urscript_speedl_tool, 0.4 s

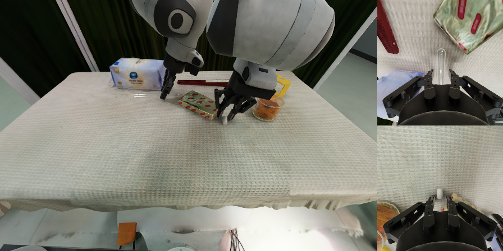R 129 314 346, -19 98 1, -98 -19 5, 30. L -100 312 481, -42 91 -3, 7 0 -100, 42. Camera 337, 0 73 68, 100 0 0

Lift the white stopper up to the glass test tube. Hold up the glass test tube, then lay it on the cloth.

speedl(in_tool([-0.003, 0.000, 0.003, 0.00, 0.00, -0.01]), a=5) # right
rq_move(255) # right
speedl(in_tool([-0.002, -0.001, 0.000, 0.00, 0.00, 0.00]), a=5) # left
rq_move(254) # left
